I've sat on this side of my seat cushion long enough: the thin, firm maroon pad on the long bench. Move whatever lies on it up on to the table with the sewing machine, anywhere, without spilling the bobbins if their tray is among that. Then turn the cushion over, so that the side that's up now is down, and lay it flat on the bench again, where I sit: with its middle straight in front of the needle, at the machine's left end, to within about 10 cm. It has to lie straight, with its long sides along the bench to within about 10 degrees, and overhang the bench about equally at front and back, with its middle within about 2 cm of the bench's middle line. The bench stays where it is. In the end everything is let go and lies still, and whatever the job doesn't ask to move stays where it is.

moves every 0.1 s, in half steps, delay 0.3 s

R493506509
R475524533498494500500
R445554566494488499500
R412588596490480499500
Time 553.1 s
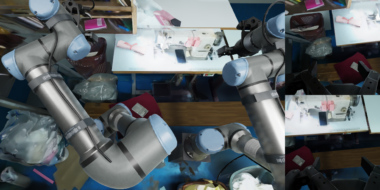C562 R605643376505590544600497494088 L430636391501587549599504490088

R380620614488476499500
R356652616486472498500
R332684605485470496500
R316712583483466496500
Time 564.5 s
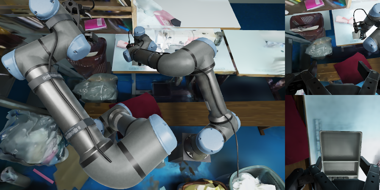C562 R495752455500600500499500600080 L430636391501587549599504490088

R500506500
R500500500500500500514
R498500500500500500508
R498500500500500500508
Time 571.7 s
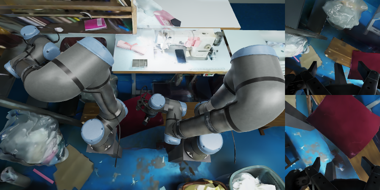C562 R512747332489599508548498588088 L367705395500600500590500543088

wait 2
R498504500502502498500
R496512498503502494500
R494526497504502485500
R489540495508502479500
R487554493513502474500
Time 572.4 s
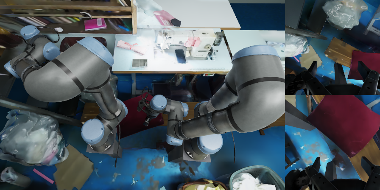C562 R512748332490599509549497587088 L367705395500600500590500543088

R485564490519502470500
R487574489522502465500
R485580488528500465500
R487586489536498464500
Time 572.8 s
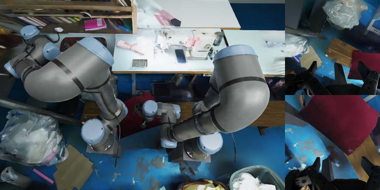C562 R510757331505598516548483586088 L367705395500600500590500543088

R485590488542492465500
R487592487549490466500
R487594487553484470500
R487594489556480476500
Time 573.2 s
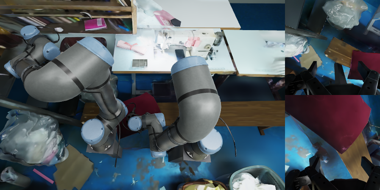C562 R507772329527589537541455579088 L367705395500600500590500543088

R485594490558472480500
R485590490559468486500
R485588490557462490500
R485586492556458494500
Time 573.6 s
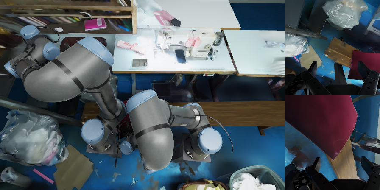C562 R504789327533566568522425562088 L367705395500600500590500543088

R485582494552454496500
R485578494546452501500
R485574496540452502500
R488570497535454504500
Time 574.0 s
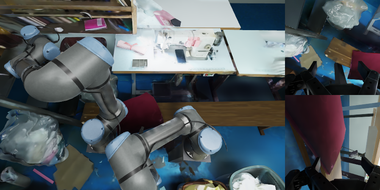C562 R501805325515535593505406534088 L367705395500600500590500543088

R488564499530456503500
R492556501525458503500
R492548501520462502500
R494538501516470502500
